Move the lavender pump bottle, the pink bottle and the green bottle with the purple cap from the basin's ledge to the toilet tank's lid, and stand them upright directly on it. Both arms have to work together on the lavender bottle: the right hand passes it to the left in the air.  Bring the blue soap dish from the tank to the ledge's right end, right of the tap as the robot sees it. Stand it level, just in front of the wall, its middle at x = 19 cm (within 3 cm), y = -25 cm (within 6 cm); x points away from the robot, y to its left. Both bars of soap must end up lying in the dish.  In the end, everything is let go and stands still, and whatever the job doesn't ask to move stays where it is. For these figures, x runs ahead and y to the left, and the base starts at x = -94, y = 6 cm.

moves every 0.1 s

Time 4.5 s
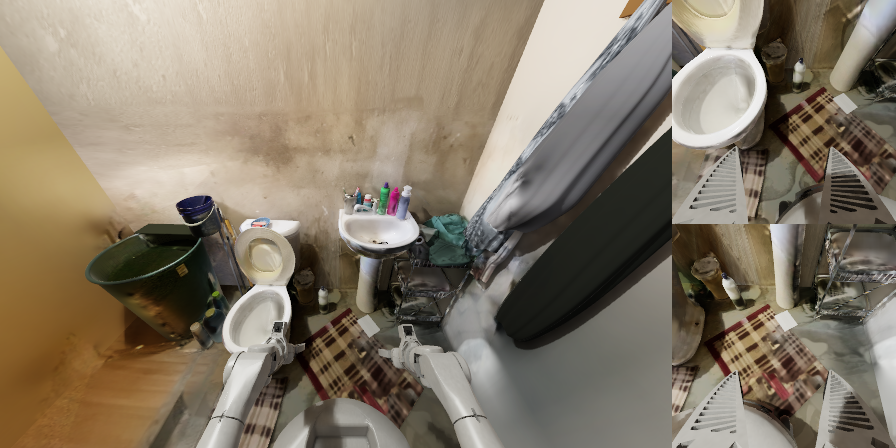C533 R562716339498589546600500504118e552609229 L451713347501585553600501497119e438609228 E500533

R501491500502500500500 L497491499502499500500 B500500501 E496499
R503482500504499500500 L495482499504498501500
R505472497507499500500 L490472496506496501500
R506466496509499501500 L488466495507495502500
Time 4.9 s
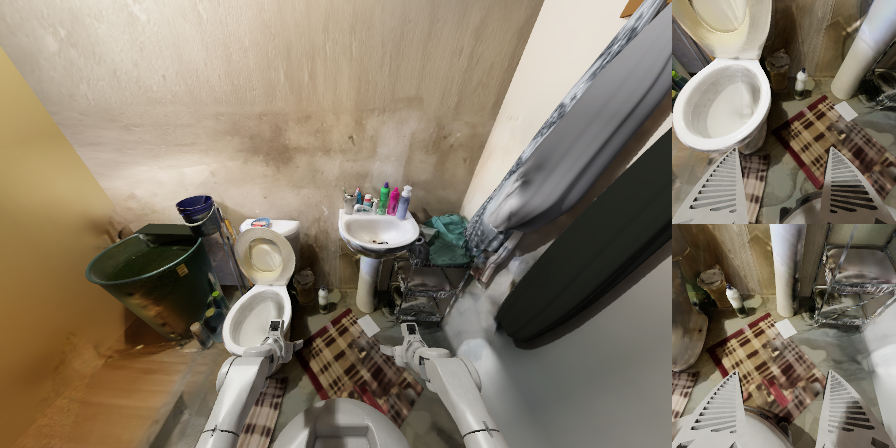C533 R563707340498585552600500505118e553608222 L449704347498581558600502500119e439608222 E500533

R507456495511498501500 L484456494509494502500
R508449495513498501500 L483448494511493502500
R508441495514498501500 L480441493512492503500
R508437493515497501500 L479438491512491503500
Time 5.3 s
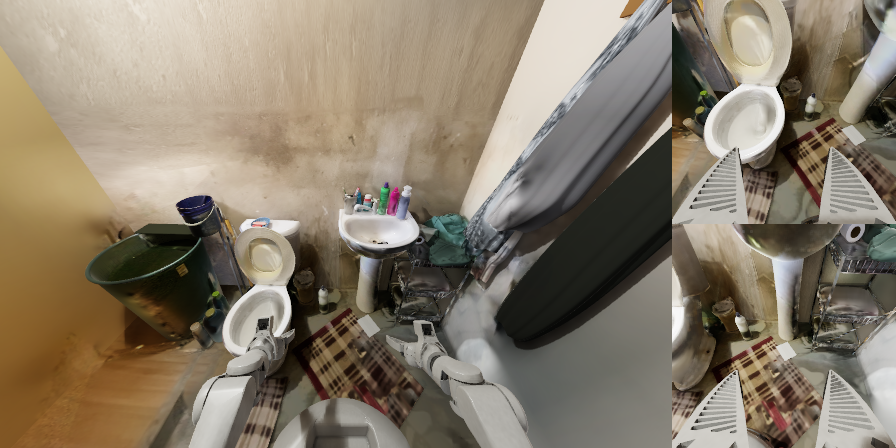C533 R566686339495574568600500507118e556603207 L442682345490571570599504511119e443604208 E500533

R508435494516497501500 L479436491513491503500
R509436493516497501500 L480436491513491503500
R508436493516497502500 L481436491513491503500
R508435493516497501500 L480435492513491503500e500479469
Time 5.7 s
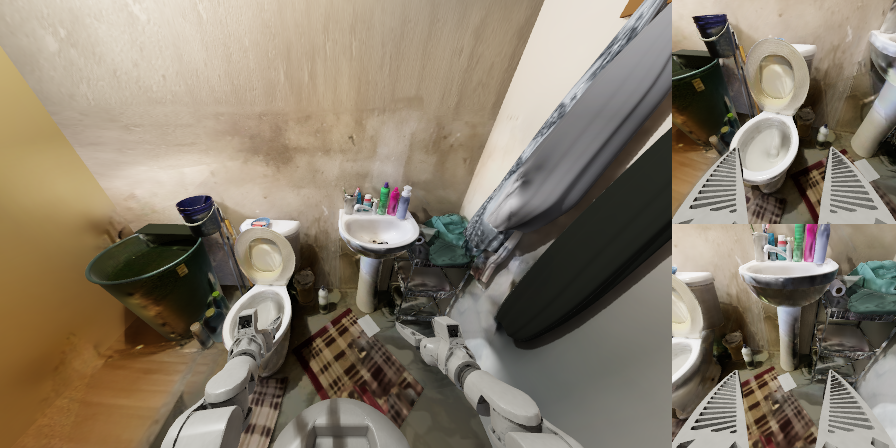C533 R570660338491556583599499511118e559594191 L434656343477556579597505524119e448597194 E500533

R507436494515498501500 L480436492513492503500e495480472
R507437494515498501500 L481437492513493503500
R507443495514498501500 L484443493512493502500
R507450495512498501500 L484449493511493502500
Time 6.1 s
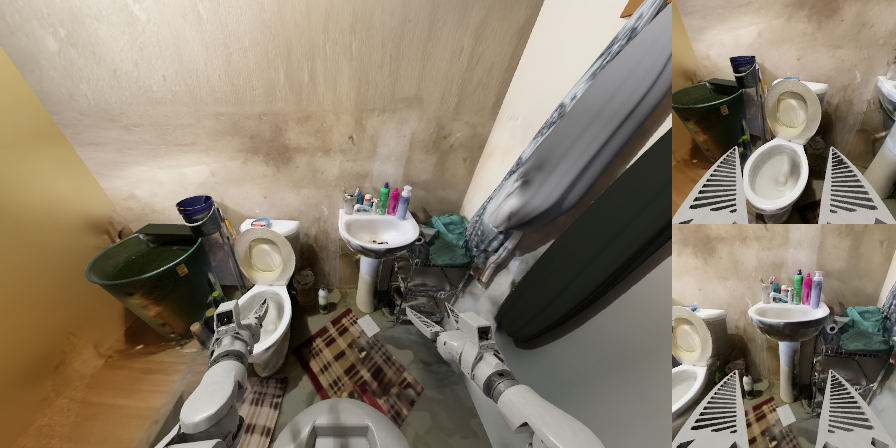C533 R574637337488538592599497514118e559587182 L427632340467541585594504534119e447590186 E500533

R505458497510498501500 L486458494509494502500e494489489
R504465497509498501500 L488465495507495502500e490492492
R503474498506499501500 L494474498505497501500
R503481498504500501500 L496480498504498500500
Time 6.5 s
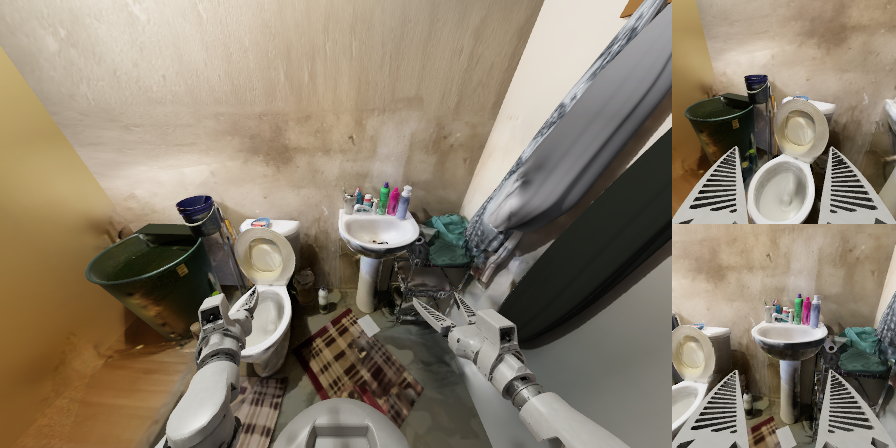C533 R575625336486528595599497515118e559584179 L423619339461532586592502540119e446587183 E500533

R501490499 L497490498
R501496499 L499496499
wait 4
B505500501
B510499501
B515499501
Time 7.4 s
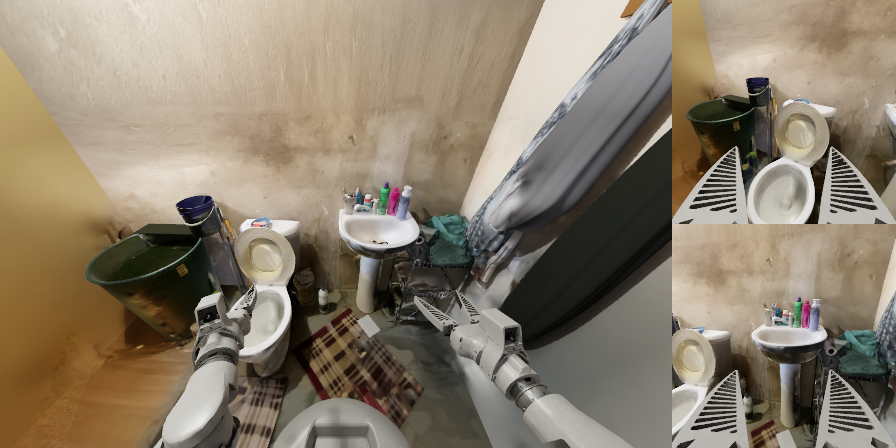C533 R576623336486526595599497515118e559583179 L423618339461531587591502541119e446587183 E500533

B519499500
B521499500
B522499500
B522498500
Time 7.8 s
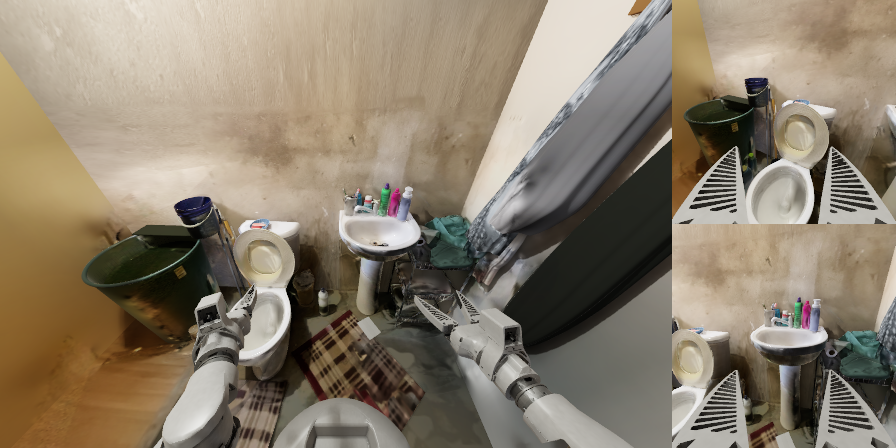C533 R577625338487526596599497515118e560585181 L425620342461531587592502540119e447589185 E500533

B522498500
B522498500
B522498500
B523498500
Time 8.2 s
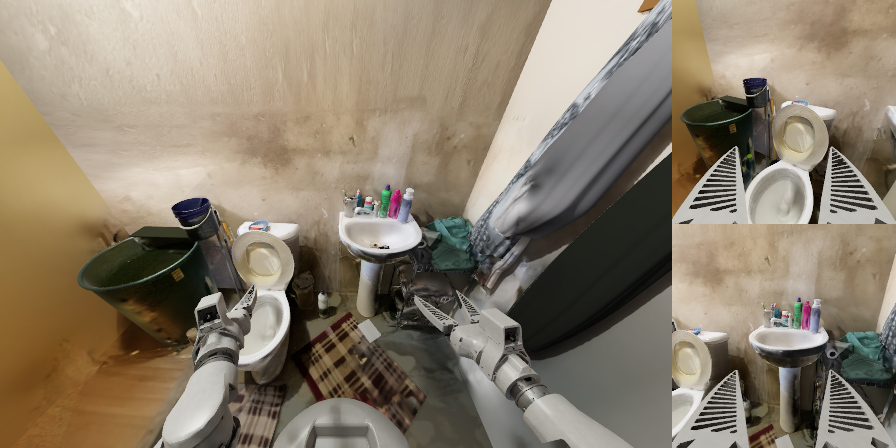C533 R577623333486526595599497515118e560583177 L424617337461531587591502541119e447587180 E500533

B523498500
B523498500
B522497500
B522497500
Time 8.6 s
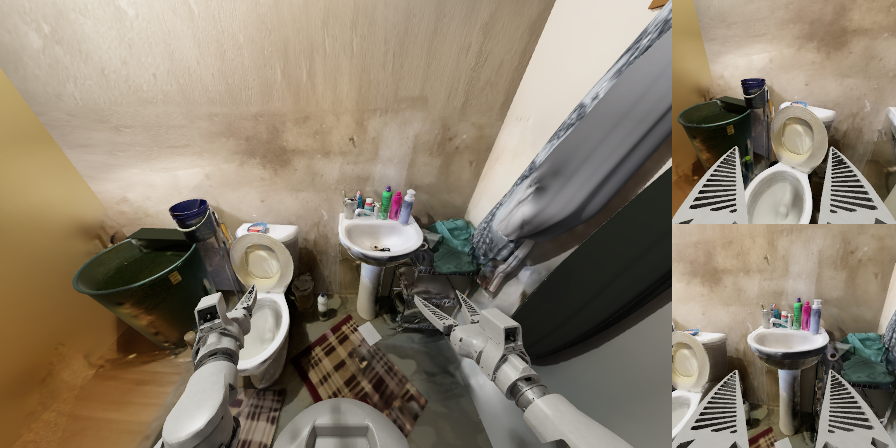C533 R577623337484526595599497517118e563583180 L424618338459531586591502542119e450587182 E500533

B522497500
B522498500
B522498500
B523498500
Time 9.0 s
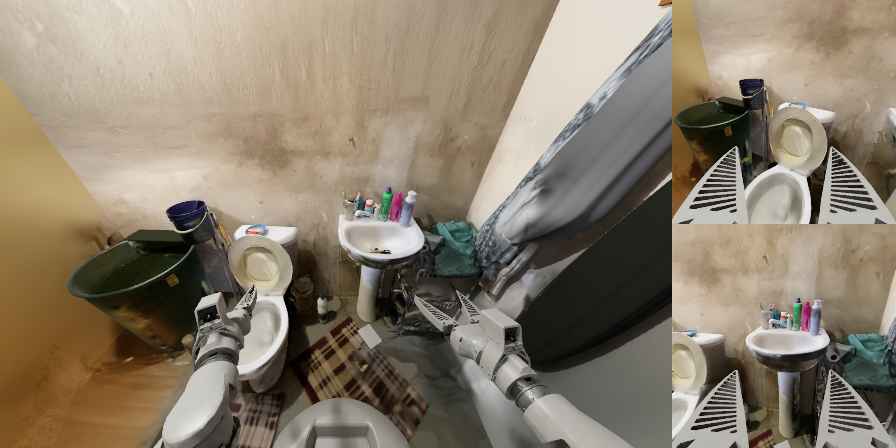C533 R571623338486526596599497515118e554582182 L418617342461531587592502540119e441586186 E500533

B523498500
B523497500
B522497500
B522497500
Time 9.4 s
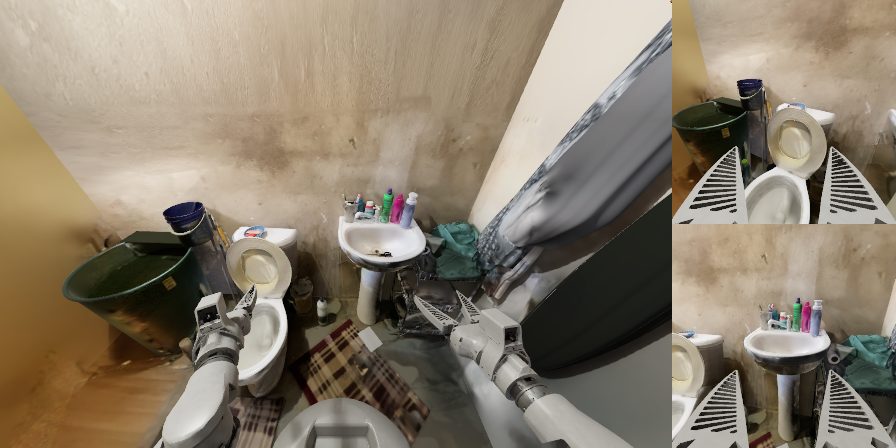C533 R575626333486526595599497516118e559586176 L422620335460531586591502541119e446590179 E500533

B522498500
B522498500
B522498500
B523498501
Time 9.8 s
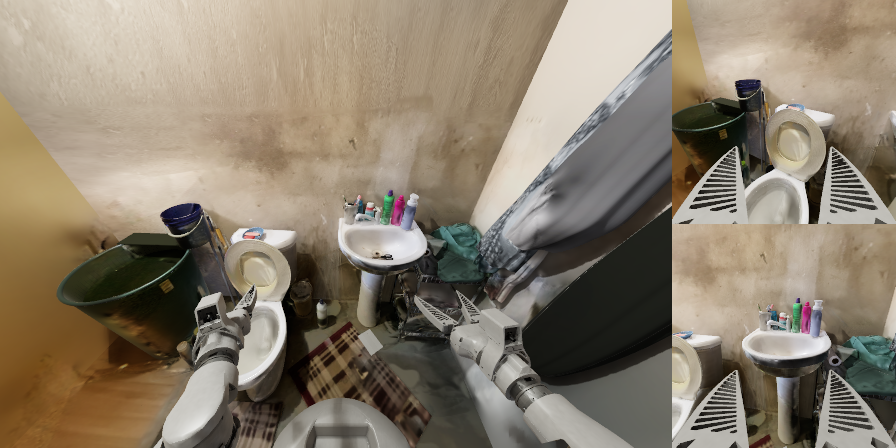C533 R577624336486526596599497515118e560584180 L424618340461531587592502540119e447588183 E500533

B523498501
B523498500
B523497500
B522497500
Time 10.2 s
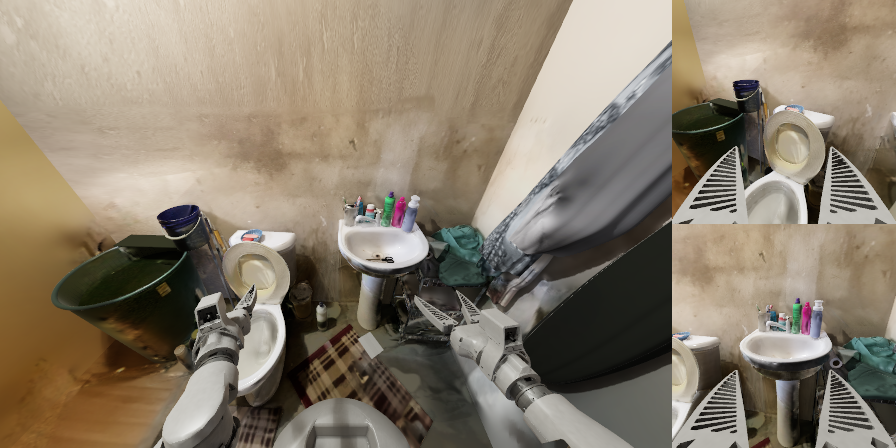C533 R576623337486526595599497515118e559583180 L423618340461531587591502541119e446587184 E500533

B522497500
B522498500
B522498500
B522498500
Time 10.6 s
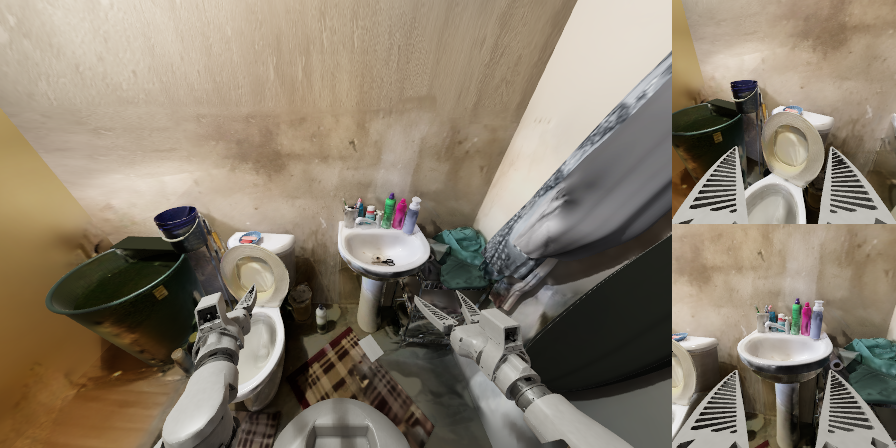C533 R577624336486526595599497516118e561584179 L424618338461531587591502541119e448588182 E500533

B522498500
B522497500
B523497500
B523497500
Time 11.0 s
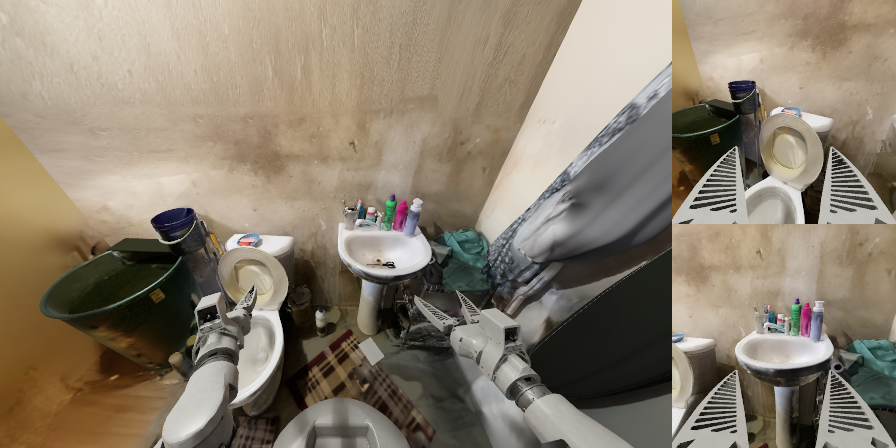C533 R576621334486526595599497515118e559580178 L424615337461531587591502541119e446584181 E500533

B523498500
B523498500
B522498500
B522498500
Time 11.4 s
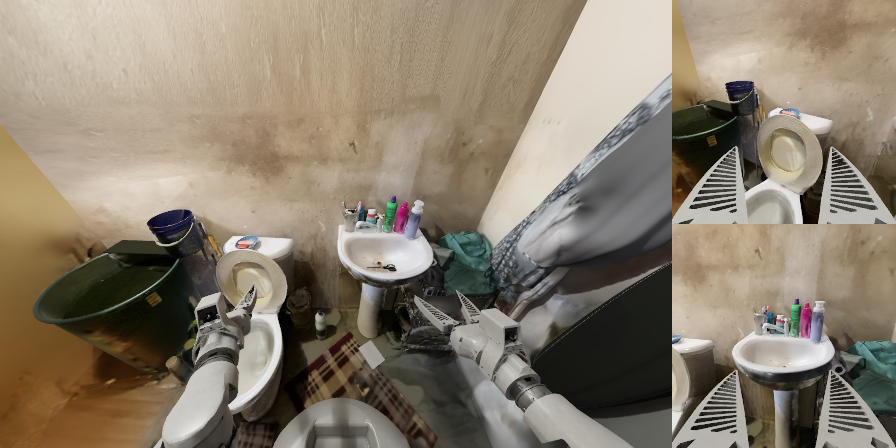C533 R577622338486526596599497515118e560582182 L425616342461531587591502540119e447586185 E500533

B522498500
B522498500
B522497500
B523497500
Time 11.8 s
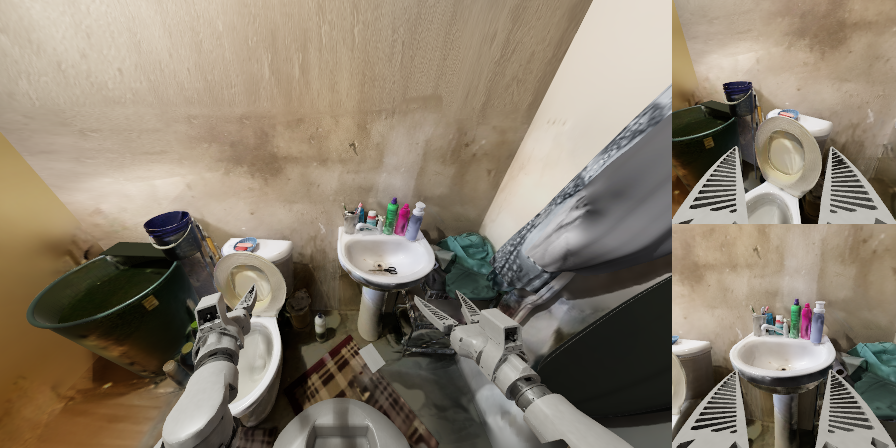C533 R576623337486526595599497515118e559583180 L423618340461531587591502541119e446587183 E500533

B523497500
B523498500
B523498500
B522498501
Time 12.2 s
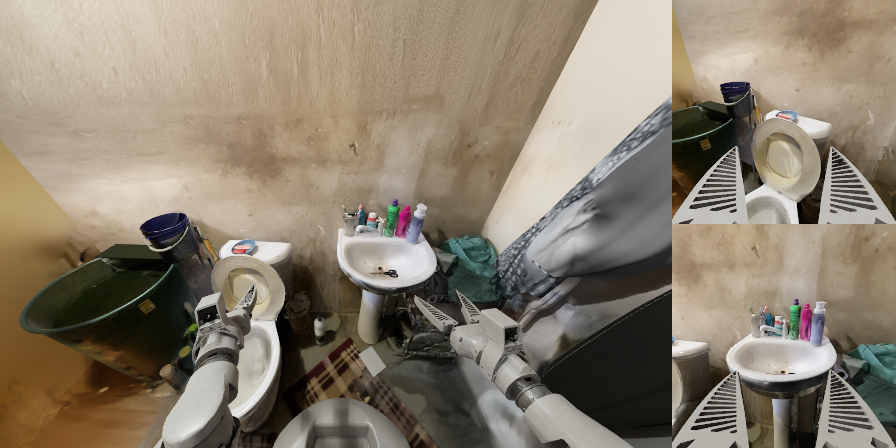C534 R574624336487526596599497515118e556584179 L421619339461531587592502540119e443588183 E500533

B522498500
B522498500
B522497500
B522497500
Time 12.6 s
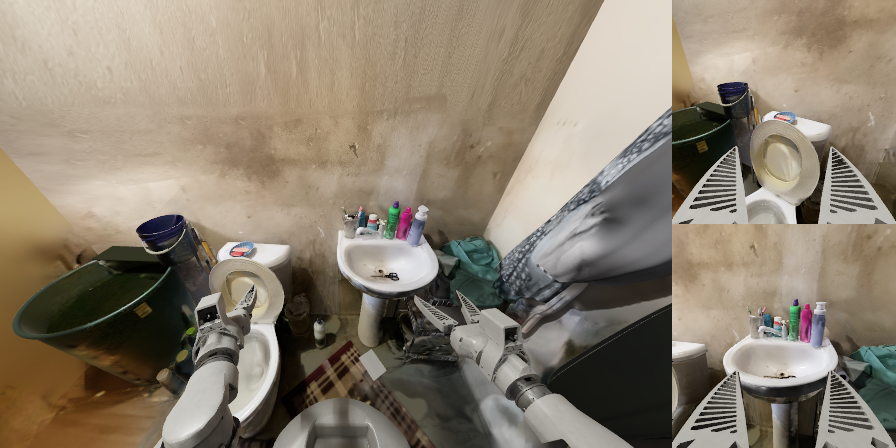C533 R577625335486526596599497515118e559585179 L424620339461531587591502540119e446589182 E500533

B522497500
B522498500
B522498500
B523498500
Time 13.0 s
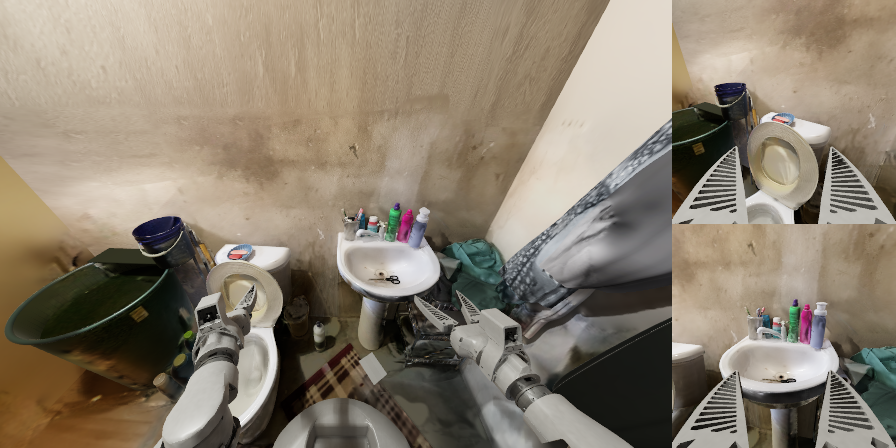C534 R582623333486526595599497516118e565583176 L429617336461531586591502541119e452587179 E500533

B523498500
B523498500
B523497500
B522497500
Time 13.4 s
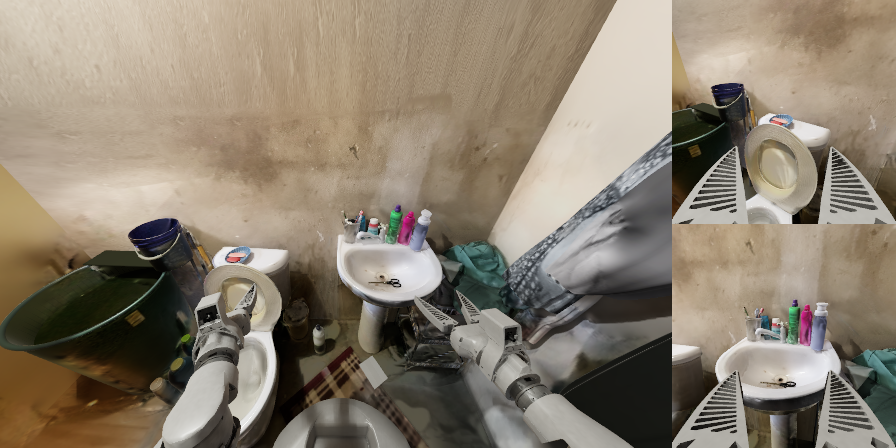C533 R575628337486526595599497515118e559587180 L422622339461531587591502541119e446591183 E500533

B522497500
B522498500
B522498500
B522498500
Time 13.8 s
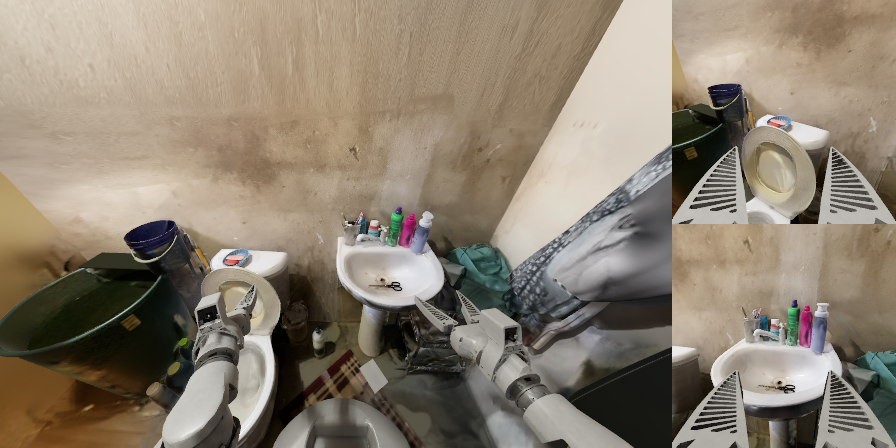C533 R572625334486526595599497515118e555585177 L419619337461531587591502541119e442589180 E500533

B523498500
B523498500
B523497500
B522497500
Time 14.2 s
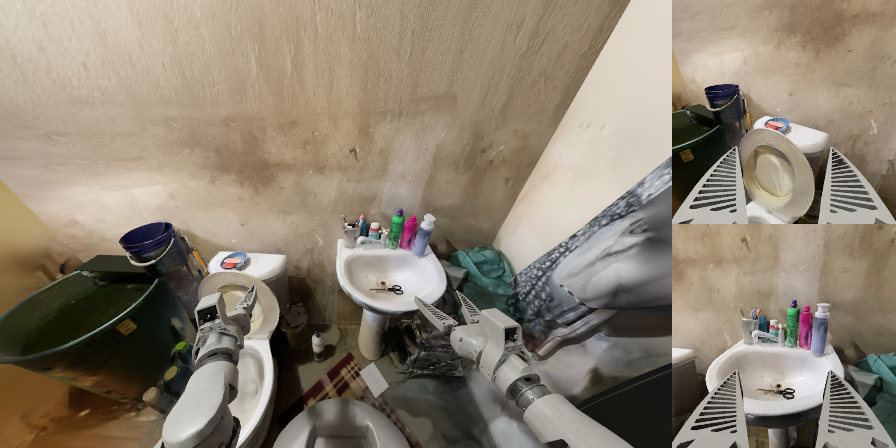C533 R577622337486526595599497515118e561582180 L425616340461531587591502541119e448586183 E500533

B522497500
B522498500
B522498500
B522498500
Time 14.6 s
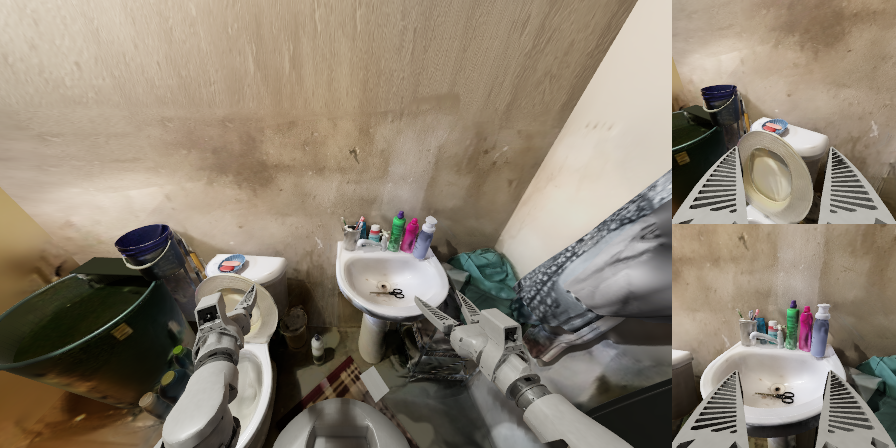C533 R578624336486526595599497515118e561584180 L425618340461531587591502541119e448587183 E500533

B523498500
B523498500
B523497501
B522497500
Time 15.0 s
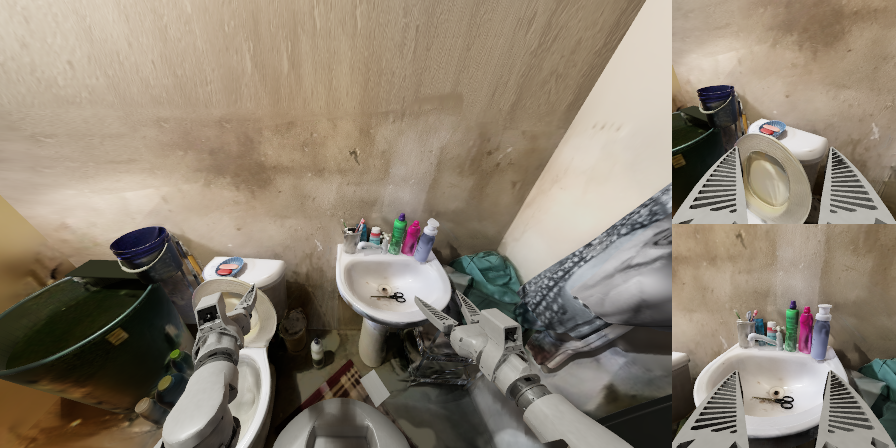C533 R576619336486526596599497515118e559578179 L423613339461531587591502540119e446582183 E500533

B522497500
B522498500
B522498500
B522498500
